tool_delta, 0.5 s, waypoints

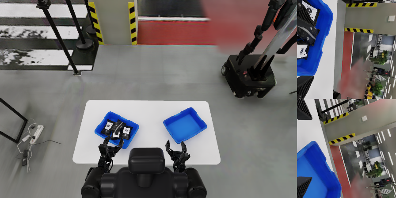R 203 1248 491, -3 13 99, 96 29 -1, 103. L -233 1227 503, 22 27 94, 97 -15 -18, 92. Camera 1431, 0 82 57, 100 0 0

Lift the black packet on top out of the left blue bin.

L470439575490441534499
